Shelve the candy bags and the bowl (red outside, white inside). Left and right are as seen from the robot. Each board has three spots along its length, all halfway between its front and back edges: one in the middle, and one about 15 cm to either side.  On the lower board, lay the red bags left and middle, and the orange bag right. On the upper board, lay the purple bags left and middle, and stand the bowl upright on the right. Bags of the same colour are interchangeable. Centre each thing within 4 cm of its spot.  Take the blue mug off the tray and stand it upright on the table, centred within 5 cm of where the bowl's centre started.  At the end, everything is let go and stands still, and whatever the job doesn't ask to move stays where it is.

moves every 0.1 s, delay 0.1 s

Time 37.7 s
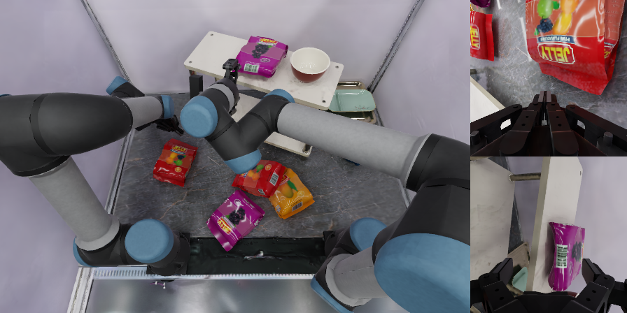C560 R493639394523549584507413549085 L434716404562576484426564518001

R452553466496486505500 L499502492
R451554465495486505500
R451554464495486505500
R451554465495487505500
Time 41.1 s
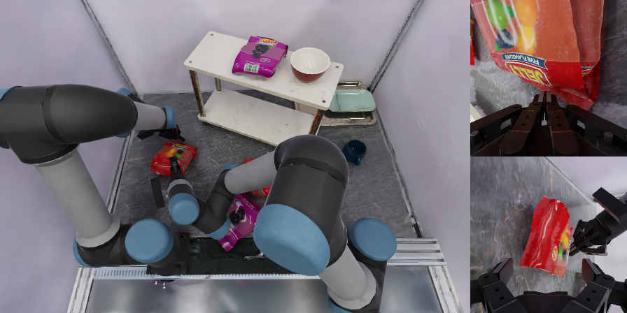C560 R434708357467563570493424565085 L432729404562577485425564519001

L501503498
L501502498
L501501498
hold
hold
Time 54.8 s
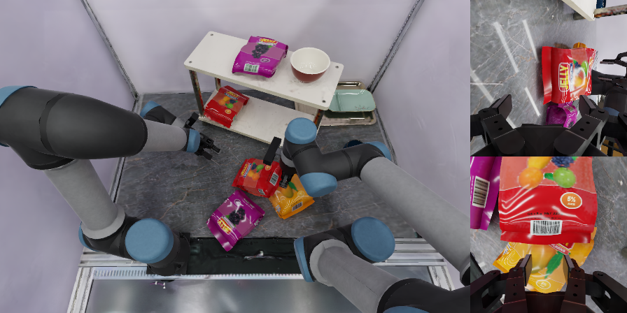C560 R535709347500600500542500591040 L472714376577553465548415478085

R492523502
R486514506
R482507508
R480503510
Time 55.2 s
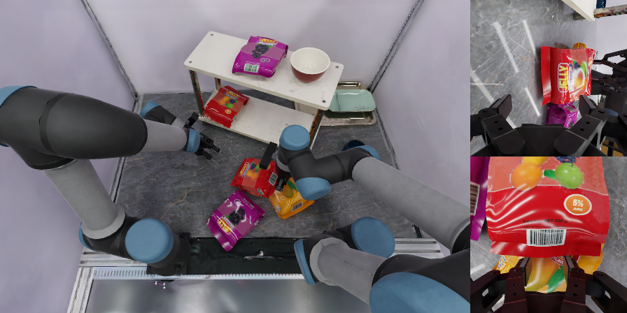C560 R531717348500600500542500591040 L472714376577553465548415478085

R480505510
R480506510
R480507511
R480507511
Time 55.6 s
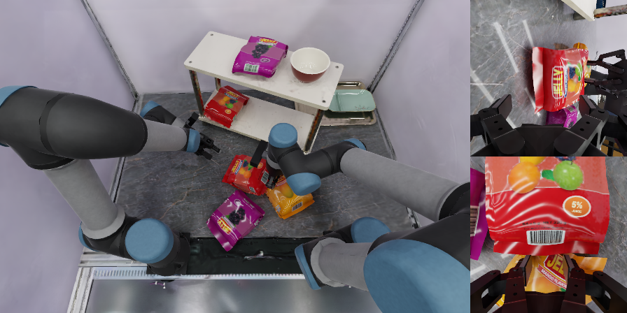C560 R524719351500600500542500591040 L472714376577553465548415478085

R480507511
R480506511
R480505511
R480504511
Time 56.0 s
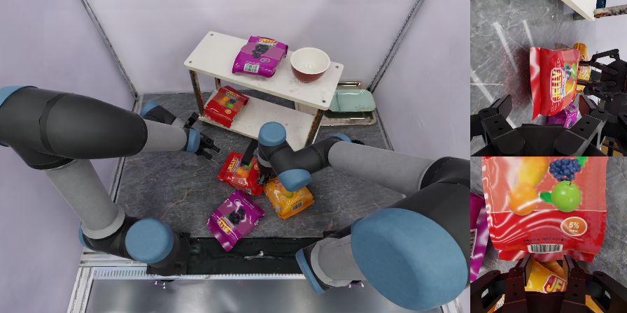C560 R517722355500600500542500591040 L472714376577553465548415478085

R479503511
R490492505
R502481500
R517467493
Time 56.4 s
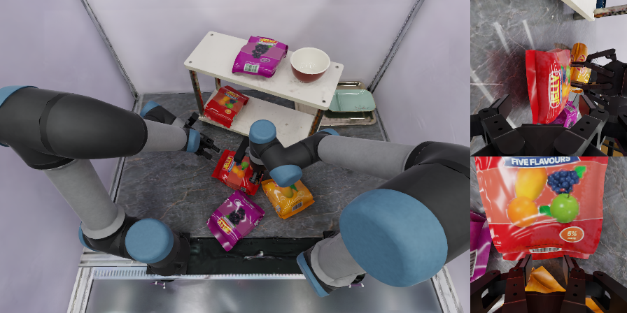C560 R512722357500600500542500591040 L472714376577553465548415478085

R523461490
R523463490
R518470492
R510484496
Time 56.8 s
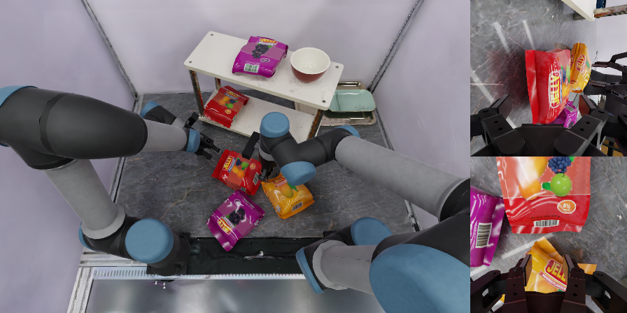C560 R520709354500600500542500591040 L472714376577553465548415478085

R504492499
hold
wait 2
L507502495499499500500
L515503490499498501500
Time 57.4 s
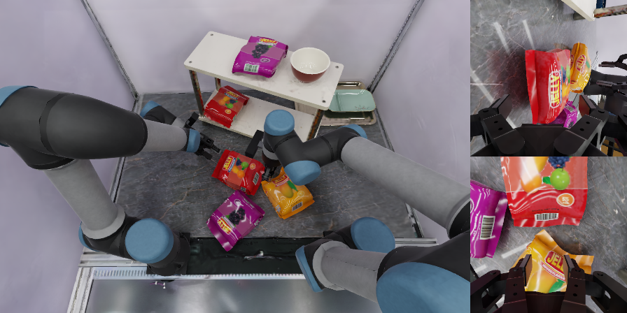C560 R521707353500600500542500591040 L472714376577553465548415478085

L520507486
L520509487
L519511488
L518512489
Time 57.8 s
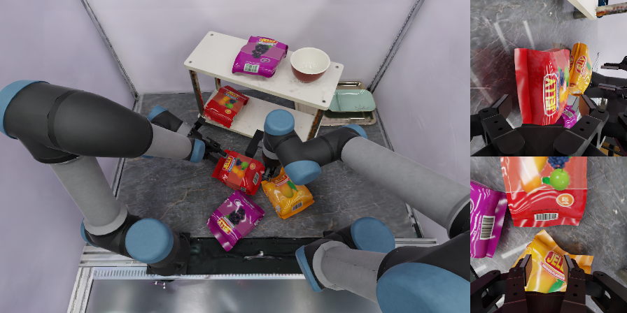C560 R521706353500600500542500591040 L479717372577554466549416479085

L517513489
L517513490
L516512490
L515511491
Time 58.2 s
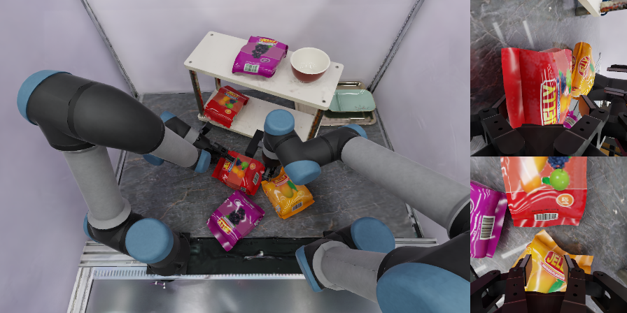C560 R521706353500600500542500591040 L485721369577554466549416478085

L509506493498500500460
L504501496498500500460
L499497498498500500460
L499496499499499500460
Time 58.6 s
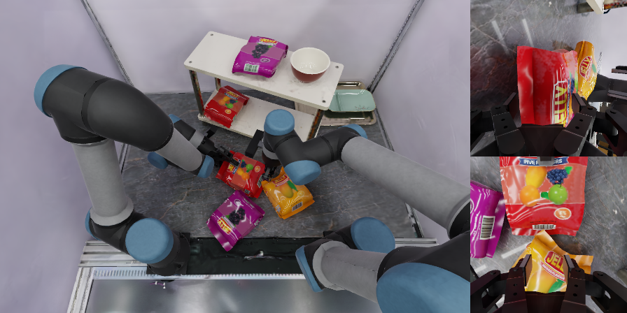C560 R521706353500600500542500591040 L488723367577553465549415479061

L500495499500499500460
L500494499500499500460
L498487500500500500460
L496481501499500500460
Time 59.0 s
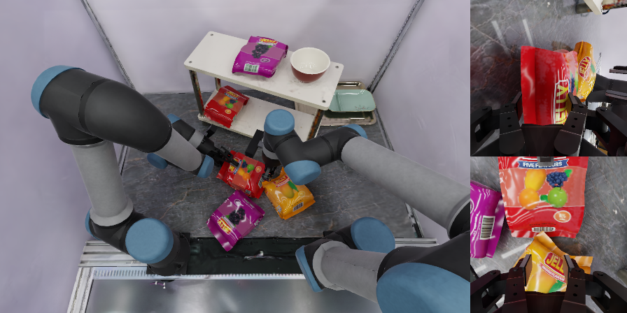C560 R521706353500600500542500591040 L488722367577553466549415480052

L494474503
L494472503
L494473503
L495476503
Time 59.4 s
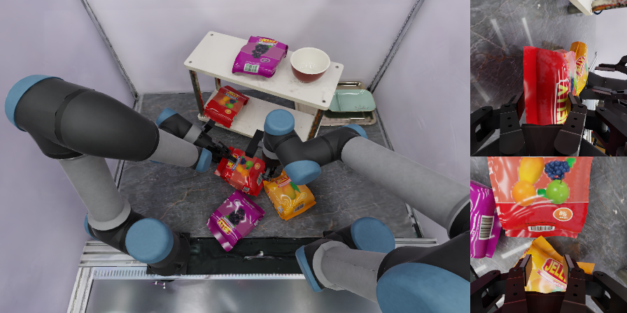C560 R521706353500600500542500591040 L487714368577553465550415480051

L496485502
L498492501
L499498501
L499498501
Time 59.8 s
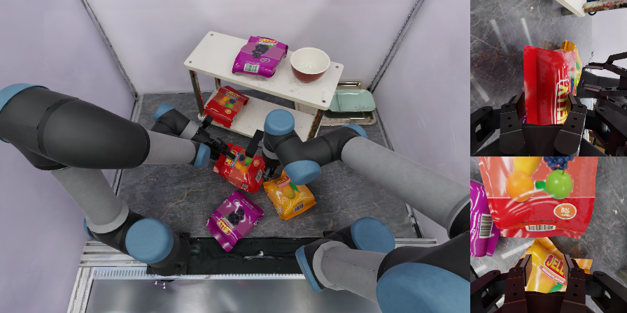C560 R521706353500600500542500591040 L486709368577553465550415480051

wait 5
R503500495498493499500
R506500491496485498500
R511500484493473496490 L495497495500491499490
R514500481491466496490 L489495491500482499490
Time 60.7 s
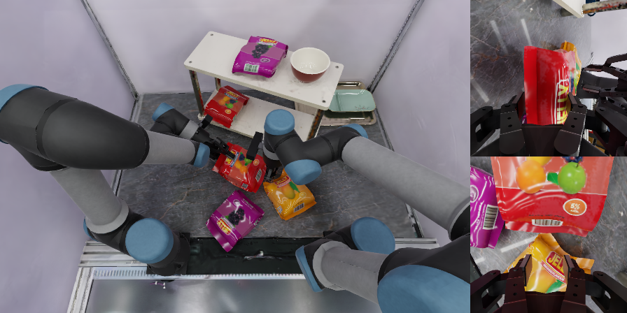C560 R523706351502600497531503595039 L485709368578553466549415480051

R516500478490461495484 L486491491500472499490
R510500486493475497493 L490491496499478499490
R511500486494474496494 L492490498499475498490
R507500492496485498500 L494493499499482498490
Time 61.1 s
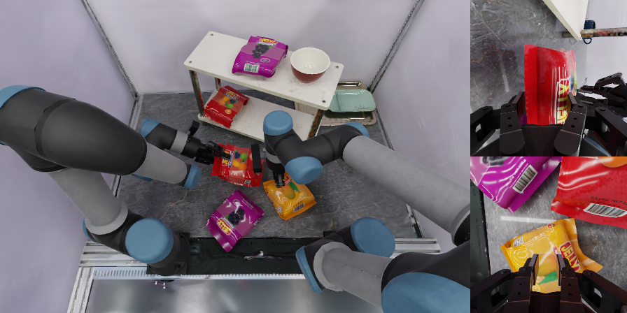C560 R527706344510599488493512599023 L482706366585552489551414495051

R511500486494474496493 L502493509498471500490
R512501484493471495493 L512493521498464502490
R517501478490460493487 L524486531498455502490
R517501478490460493493 L529480534500455501490
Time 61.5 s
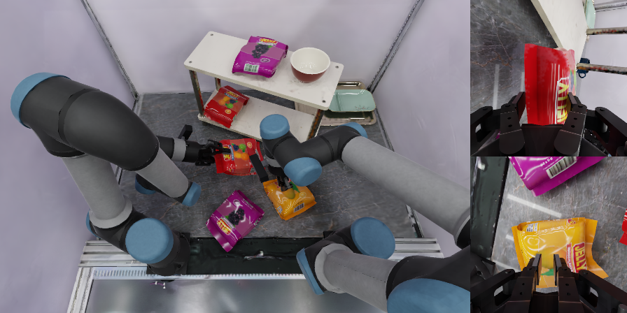C560 R532706339519597485462521590016 L483703371583552521550415515051

R518501478491460492487 L531472534501456499490
R518502479492459491493 L529468533502456497490
R518502480492459490490 L524469530502457496490
R517503480492460490500 L521473528503459497460
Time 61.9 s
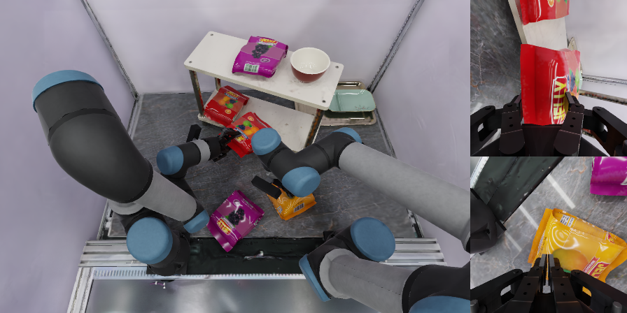C560 R538706332536593489426535558003 L493694383559551562534414539044

R516504481493460489500 L516485524502470499460
R516506482494460489500 L513493521501480499469
R515508484495459488500 L514504527500491500485
R515510485495460488500 L517508535500496499500
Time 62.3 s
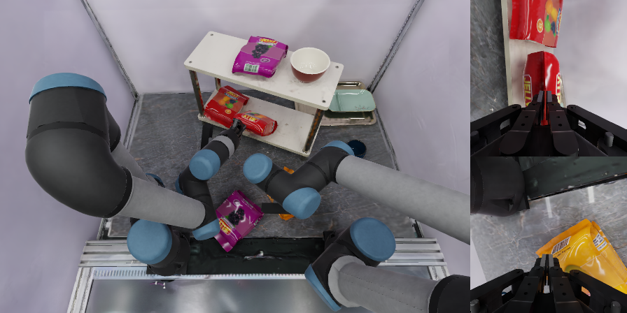C560 R544708326550586504414549513001 L498689392535549580517413546003

R513512488496461488499 L520513543
R513513489496462488499 L521513545
R510511492498470490499 L520517541
R507509493498477492499 L517520536
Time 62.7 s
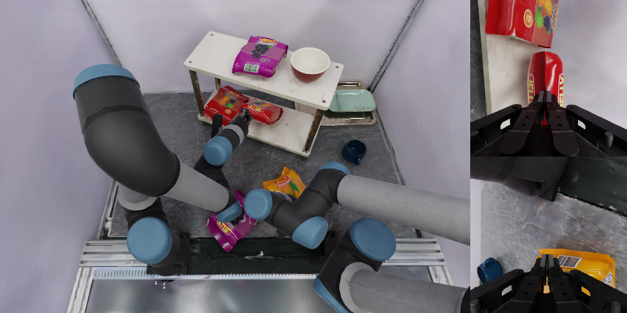C560 R548712322555579525426561470001 L505693407533549581516413546002

R503505497499489496499 L511525524
R502503498499495498499 L507527516
L504525508
L503521506
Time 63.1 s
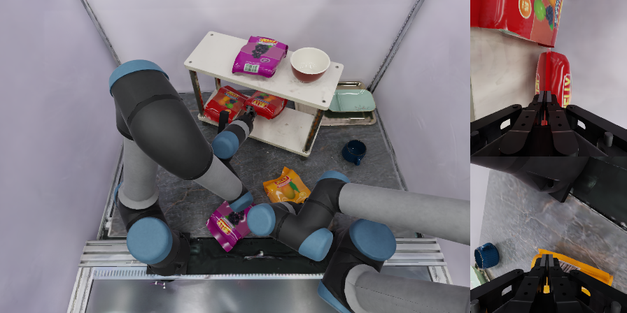C560 R549713321555577533435564460001 L509701415533549581516413546002

L501511503
L500506501
hold
hold
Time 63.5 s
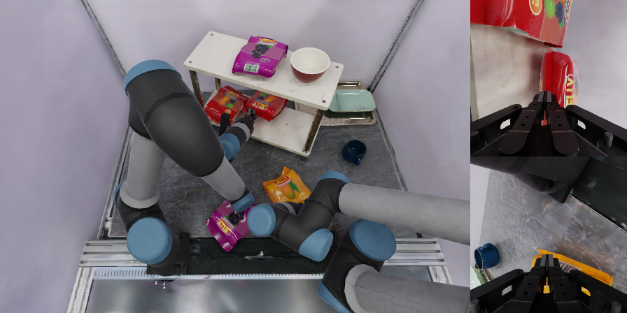C560 R550713321555577533435564459001 L509705416533549581516413546002

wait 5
L501500500500500501540
L501500500500500501540
L501500500500500500540
L500499500500500499540
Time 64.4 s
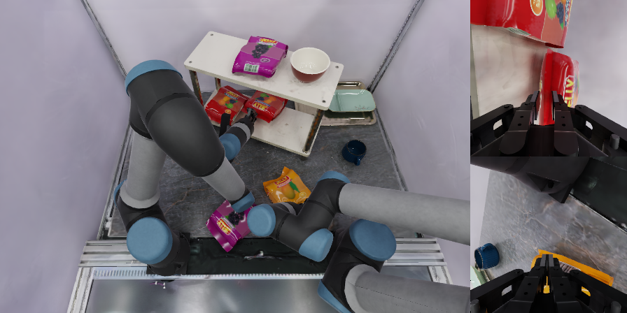C560 R550713321555577533435564459001 L509705416533549581517413546023

L500499500500500500540
L500500500500500500540
L500500501500500500531
L500500500500500500519
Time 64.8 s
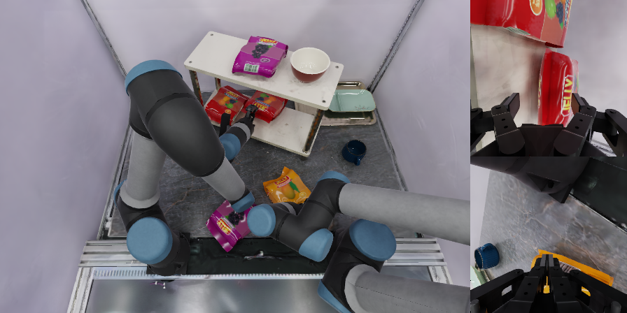C560 R550713321555577533435564459001 L509705416533549581516413546072

L500500500500500500507
hold
hold
hold
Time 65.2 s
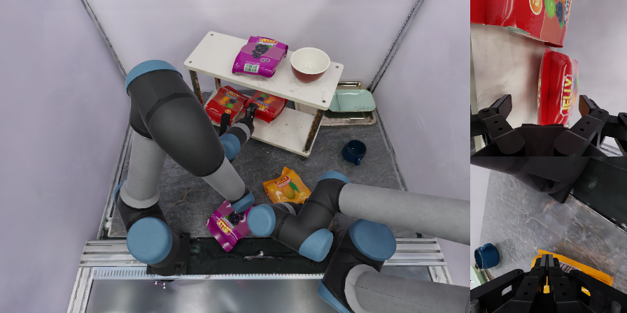C560 R550713321555577533435564459001 L509705416533549581516413546085

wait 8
L503501507500502501500
L507502513499504501500
L510503519499505501500
L511503520499505501500
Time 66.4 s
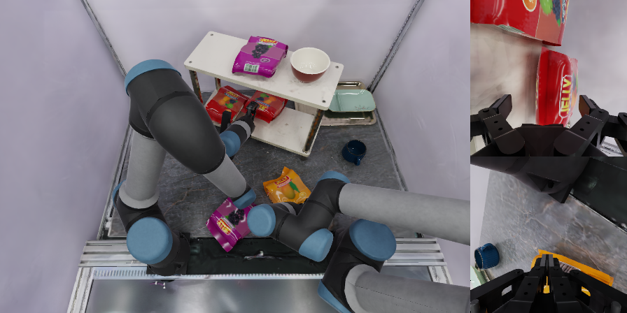C560 R550713321555577533435564459001 L511705419535550579518413546085

L511504521499505502500
L511504521499506502500
L511504520499506502500
L511503520499506501500
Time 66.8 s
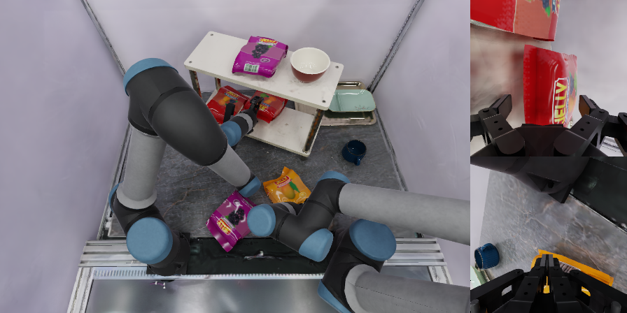C560 R550713321555577533435564459001 L515707426540551576523414546085

L511503519499505501500
L510503518499505501500
L506502511500503501500
L502500505
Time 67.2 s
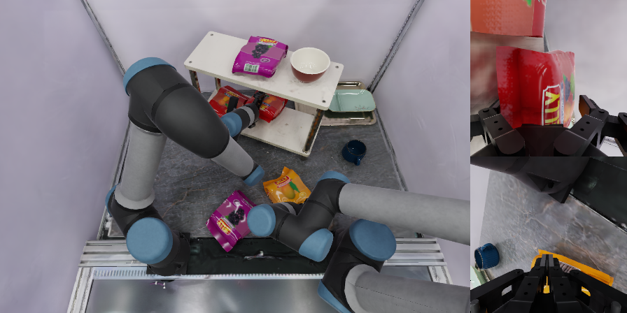C560 R550713321555577533435564459001 L518708433544553573527415546085

hold
hold
hold
L500499499500500500460
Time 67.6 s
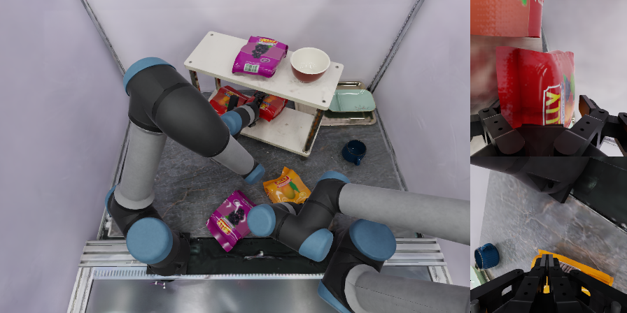C560 R550713321555577533435564459001 L519708433544553573527415545085

L499499498500500500460
L498498495500500500460
L498497494500500500471
L497496492500500500478
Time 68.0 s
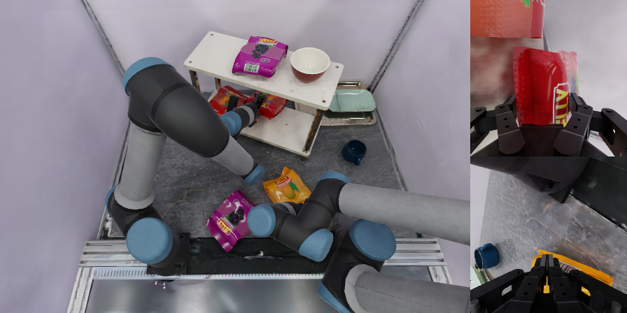C560 R550713321555577533435564459001 L518708432544553572528415546060

L497495492500500500478
L493496486500498499478
L490495480500496499490
L486496474500494499490
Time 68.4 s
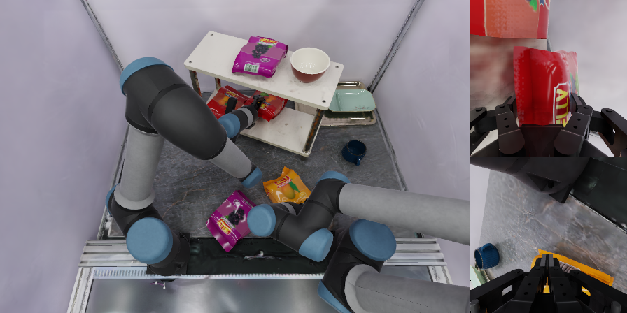C560 R550713321555577533435564459001 L516708429543554573527416546060

L485496473500494499490
L486496475501494499490
L487496477501495499490
L493496485501497499490
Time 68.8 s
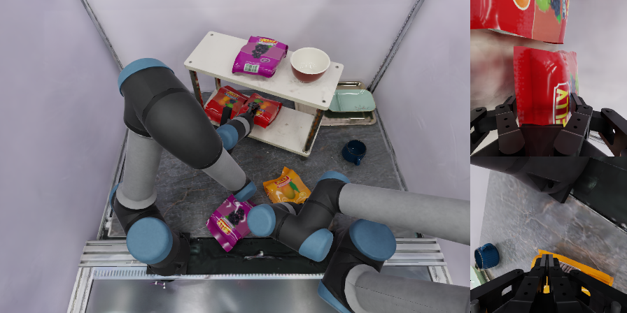C560 R550713321555577533435564459001 L510707420537554576524416548060

L497496493
L501496499
L501497499
L501498499
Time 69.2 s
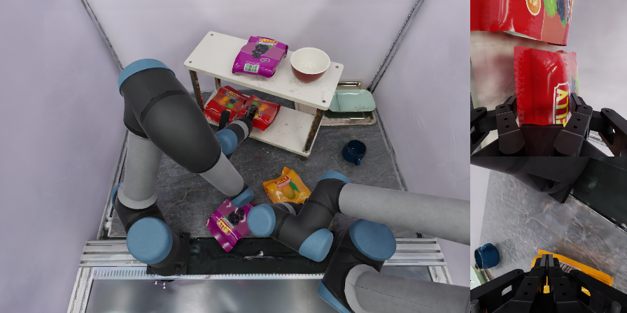C560 R550713321555577533435564459001 L509707417536553577523415548060

L501498500
hold
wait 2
L500499500500500500525
L500500500500500500525
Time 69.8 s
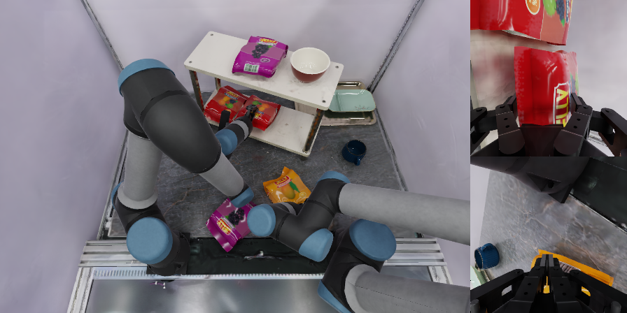C560 R550713321555577533435564459001 L509707417536553577523415548060

L500501500500500500525
L500503500500500500516
L497503493
L493502485
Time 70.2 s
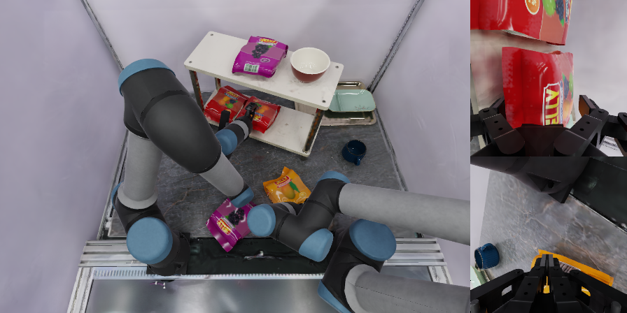C560 R550713321555577533435564459001 L509707417536552577522415548085

L489502475
L487501471
L485500467
L484499466
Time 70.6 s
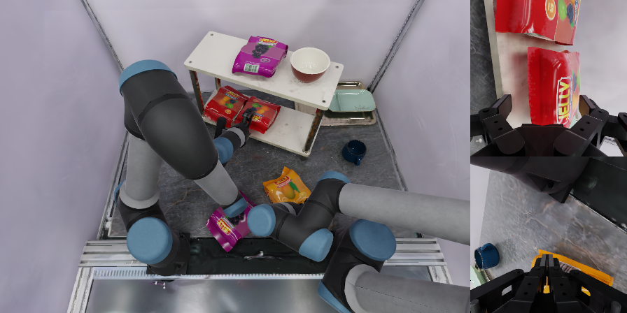C560 R550713321555577533435564459001 L505707408536553577522415548085

L482495462
L481490458
L483488462
L486490468
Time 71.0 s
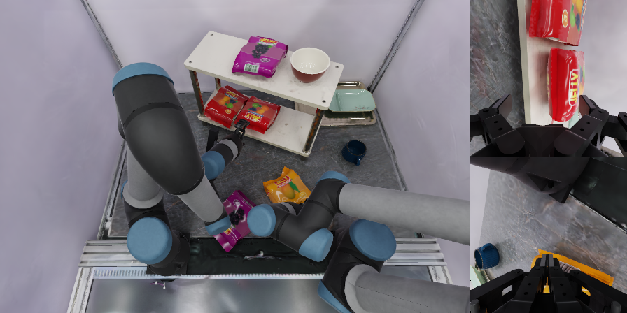C560 R550713321555577533435564459001 L499704394536553577522415548085

L492495483
L496499492
hold
hold
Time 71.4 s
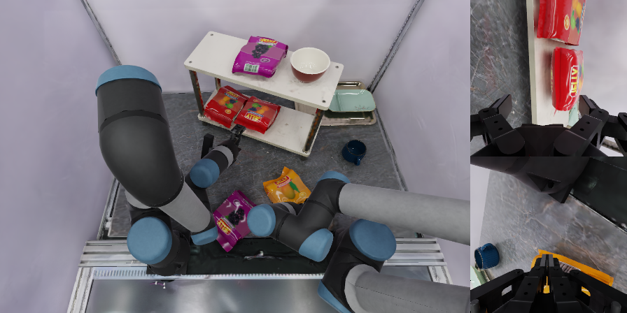C560 R550713321555577533435564459001 L497702388536552577522415548085

hold
hold
R496508507501502500499 L505501496499508502500
R493515513501504500499 L510500492498516503500
R494514512501504500499 L518499485497528504500
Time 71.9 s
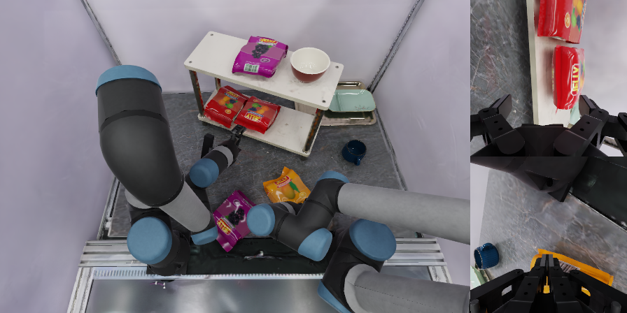C560 R549715322555577532434564461001 L497702388540554575525416547085

R498506505 L522499481497535504500
L525498478499540504500
L524498478500541504500
L524499478501541503500
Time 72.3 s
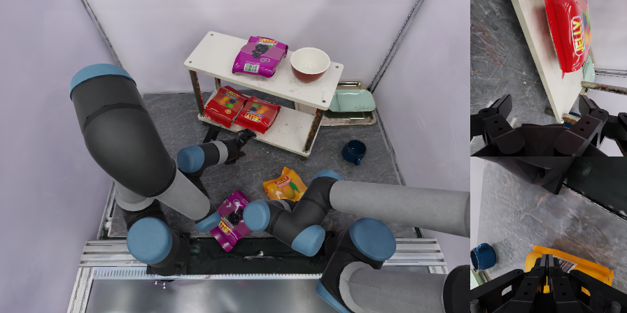C560 R548717324556576531433564463001 L505703380564559549548419534085

L523500478500541502500
L523500478501541501500
L522501478501542501500
L521502478501542500500
